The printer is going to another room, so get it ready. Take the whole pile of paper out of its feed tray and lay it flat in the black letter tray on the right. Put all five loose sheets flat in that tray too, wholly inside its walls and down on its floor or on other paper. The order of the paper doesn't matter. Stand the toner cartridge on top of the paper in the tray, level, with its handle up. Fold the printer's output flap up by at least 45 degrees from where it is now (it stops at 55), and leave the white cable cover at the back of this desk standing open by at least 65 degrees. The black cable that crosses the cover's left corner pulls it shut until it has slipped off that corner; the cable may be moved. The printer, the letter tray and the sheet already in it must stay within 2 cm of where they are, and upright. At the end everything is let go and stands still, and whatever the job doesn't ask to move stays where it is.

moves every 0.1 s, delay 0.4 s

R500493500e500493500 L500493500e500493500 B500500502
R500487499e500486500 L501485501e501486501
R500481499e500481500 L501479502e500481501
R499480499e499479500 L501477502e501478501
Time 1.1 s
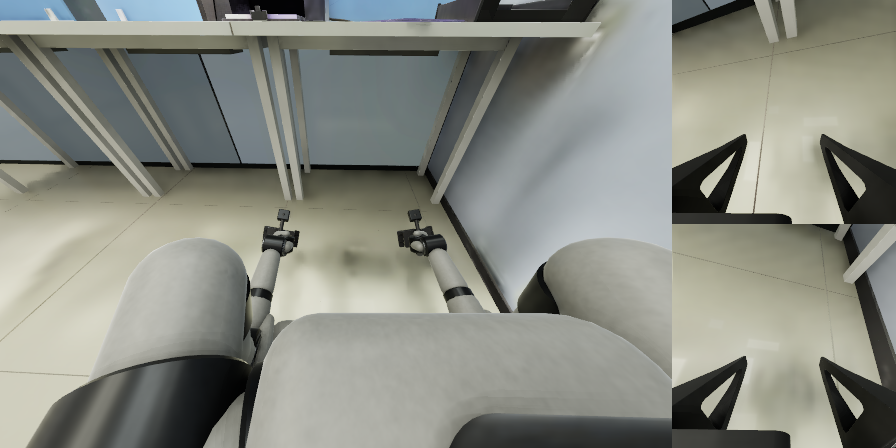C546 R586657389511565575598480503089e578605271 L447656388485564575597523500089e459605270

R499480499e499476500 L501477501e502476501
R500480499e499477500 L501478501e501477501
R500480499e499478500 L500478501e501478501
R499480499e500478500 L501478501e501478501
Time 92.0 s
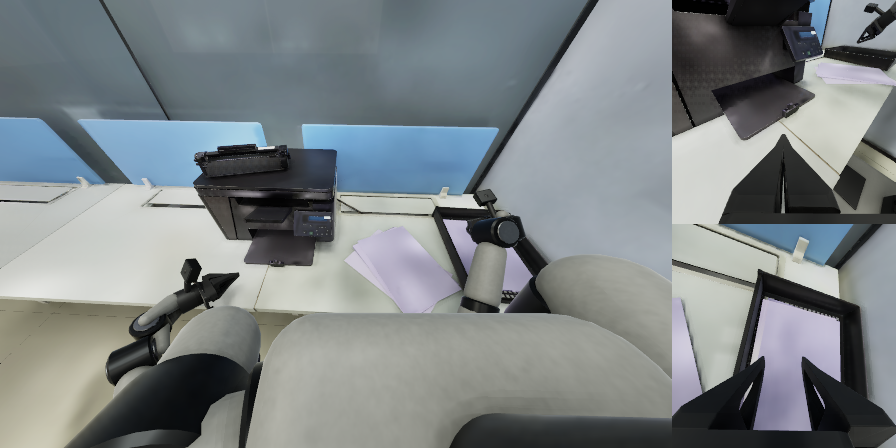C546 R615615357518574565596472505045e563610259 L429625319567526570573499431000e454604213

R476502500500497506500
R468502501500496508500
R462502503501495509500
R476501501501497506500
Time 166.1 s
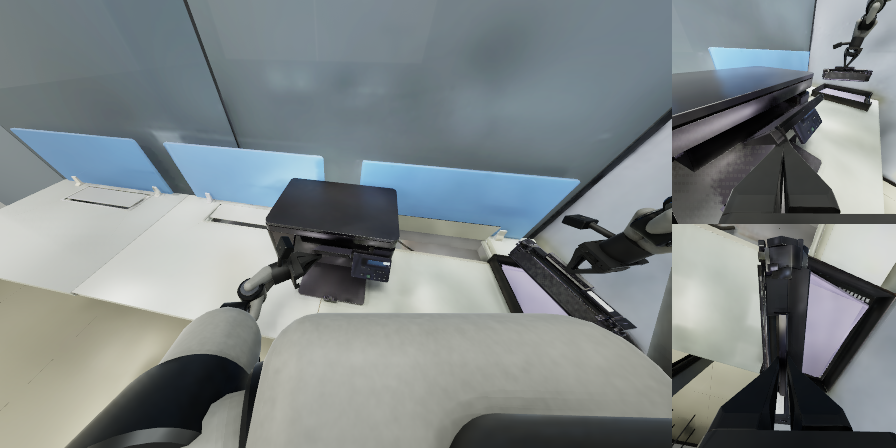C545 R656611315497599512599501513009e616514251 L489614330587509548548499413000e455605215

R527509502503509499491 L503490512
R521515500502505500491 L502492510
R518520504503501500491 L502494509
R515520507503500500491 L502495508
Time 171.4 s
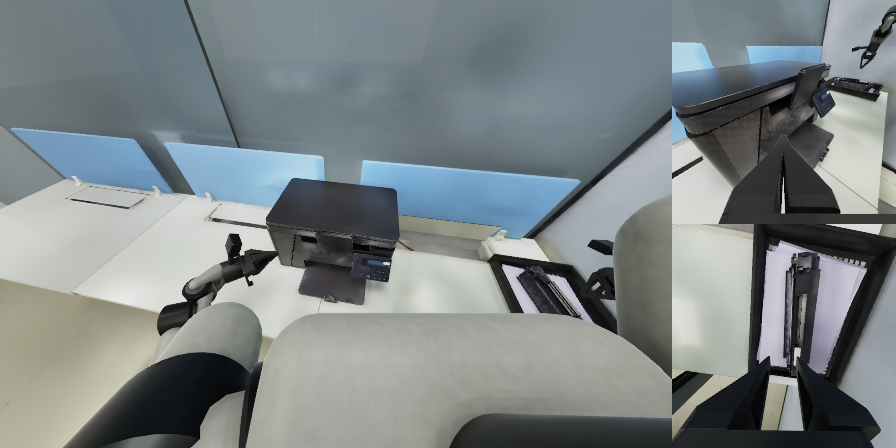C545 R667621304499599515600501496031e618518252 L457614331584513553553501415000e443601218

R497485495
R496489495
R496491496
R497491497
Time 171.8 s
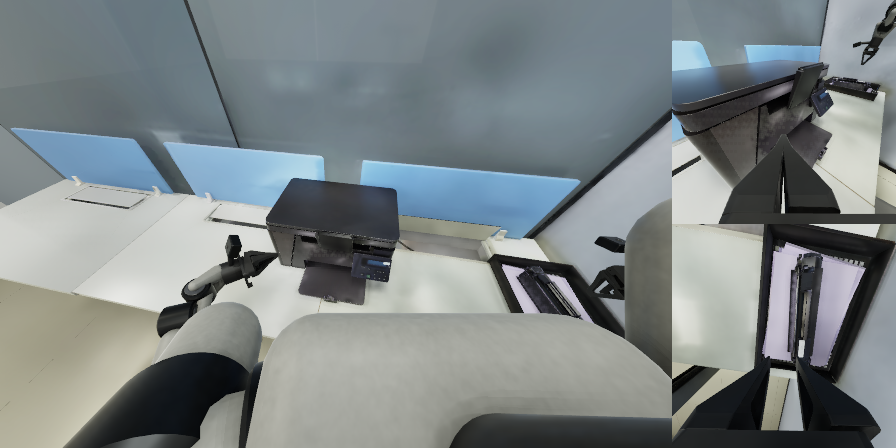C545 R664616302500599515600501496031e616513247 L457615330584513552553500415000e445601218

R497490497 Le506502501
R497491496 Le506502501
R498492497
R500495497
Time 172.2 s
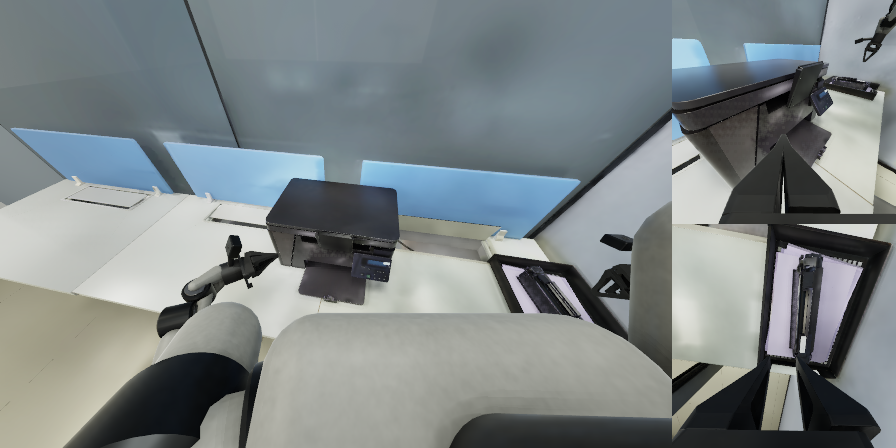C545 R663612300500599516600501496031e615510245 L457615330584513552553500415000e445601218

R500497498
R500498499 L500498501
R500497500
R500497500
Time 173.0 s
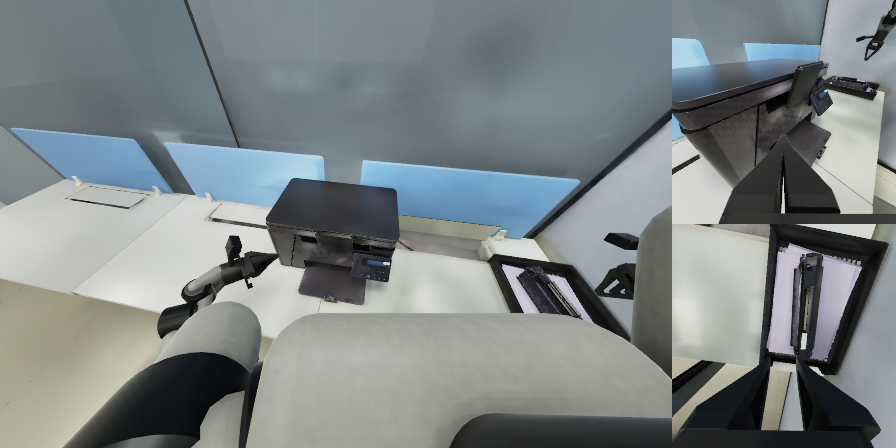C545 R662610299500599516600500495031e615508243 L457615330584513552553500415000e446602218

hold
hold
hold
hold
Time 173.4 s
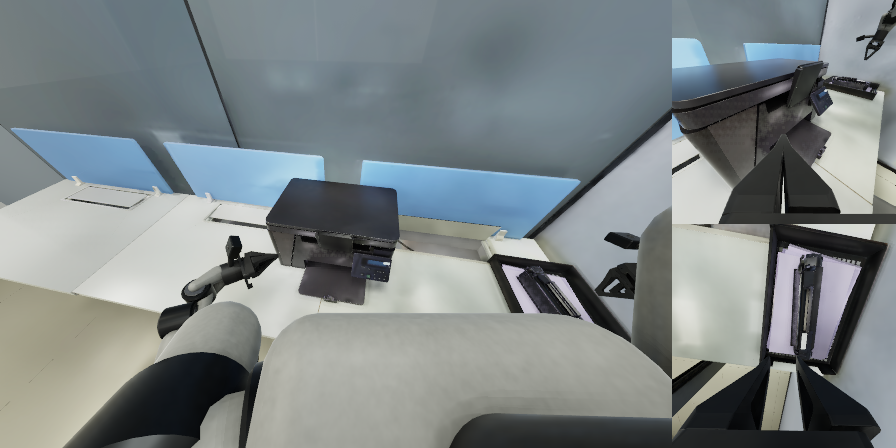C545 R662610299500599516600500495031e615508243 L457615330584514552553500415000e446602218

hold
hold
hold
hold
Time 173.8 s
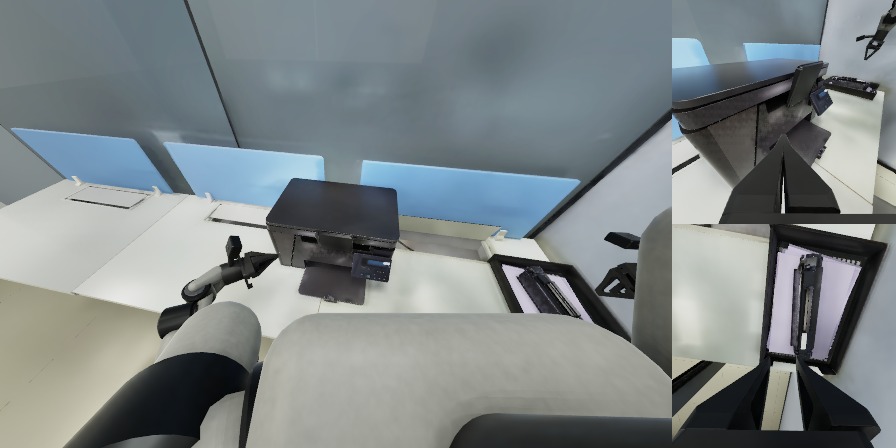C545 R662610299500599515600500495031e615508243 L457615330584514552553500415000e446602218

hold
hold
hold
hold
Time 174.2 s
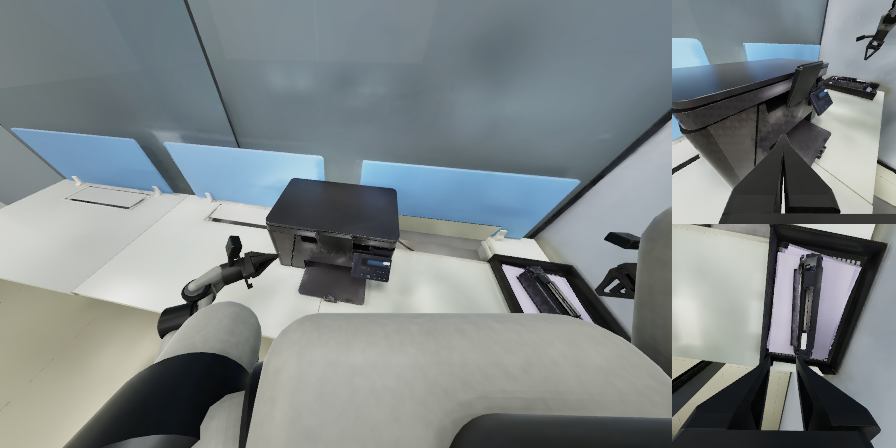C545 R662610299500599515600500495031e615508243 L457615330584514552553500415000e446602218

done
